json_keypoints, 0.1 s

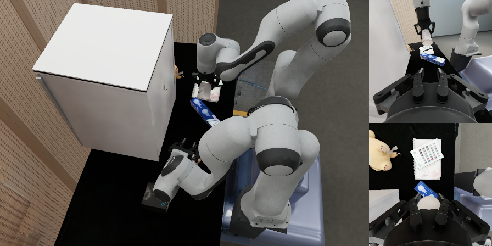R 352 -219 178, -2 -8 -100, -100 -4 3, 49. L 355 108 167, -7 -90 -43, -99 10 -5, 38. Camera 219 681 1317, 14 -50 -85, -97 -26 0
{"right": {"points": [355.1, -210.3, 297.8, 386.7, -218.0, 177.3, 317.9, -220.6, 179.1]}, "left": {"points": [363.2, 216.2, 218.0, 325.7, 111.1, 165.1, 383.5, 105.1, 168.1]}}

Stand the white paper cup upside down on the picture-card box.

{"right": {"points": [355.7, -218.4, 285.5, 388.7, -251.7, 169.8, 319.9, -253.4, 171.1]}, "left": {"points": [369.3, 220.5, 229.1, 327.0, 131.5, 154.7, 384.3, 121.8, 156.4]}}
